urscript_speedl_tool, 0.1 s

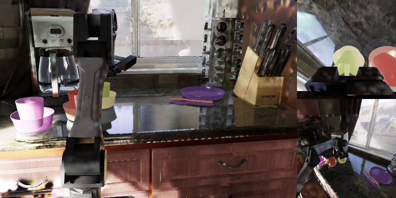R -201 205 950, -10 97 22, -36 17 -92, 14. Camera 298, 0 27 96, 100 0 0

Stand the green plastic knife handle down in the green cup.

speedl(in_tool([-0.009, -0.005, -0.003, 0.01, -0.01, -0.06]), a=5)
rq_move(162)
